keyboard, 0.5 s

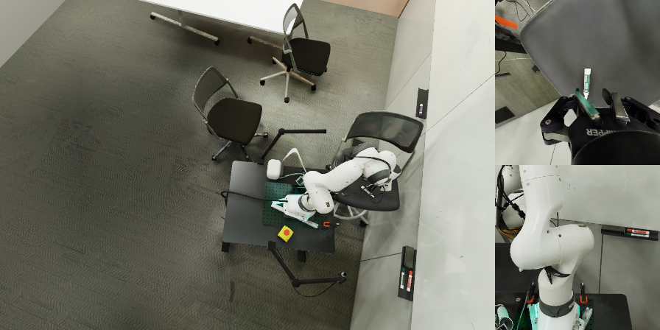R 895 1799 636, -1 100 0, 73 1 68, 59. Camera 1768, 0 91 41, 100 0 0

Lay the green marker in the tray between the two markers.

> a14 f57 w17 x17
